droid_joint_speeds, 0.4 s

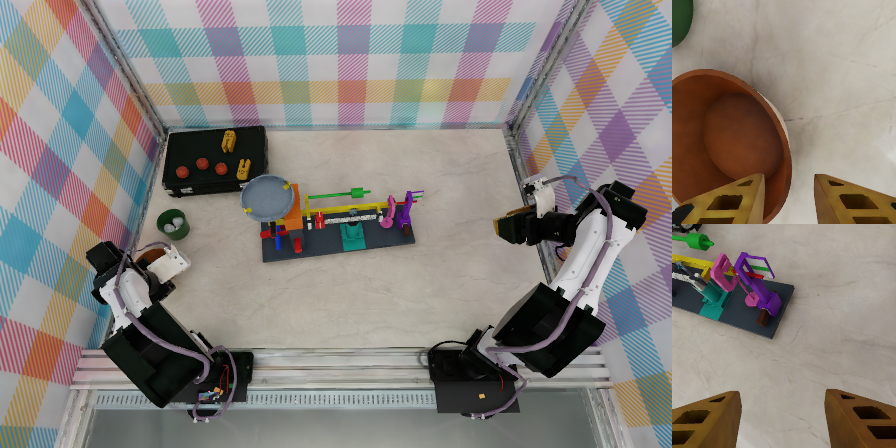R joints -41 77 74 -82 -50 -64, 257 -355 240, 54 54 -64, 51 -82 -26, 43. L joints 45 66 34 -37 15 88, 198 440 59, 42 5 -91, -65 -68 -34, 24. Camera -163 1 960, 50 1 -87, -1 -100 -1

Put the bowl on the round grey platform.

[0.00, 0.00, 0.00, 0.00, 0.00, 0.00, 0.53, -0.04, 0.09, -0.05, 0.15, -0.01, -0.04, 0.73]
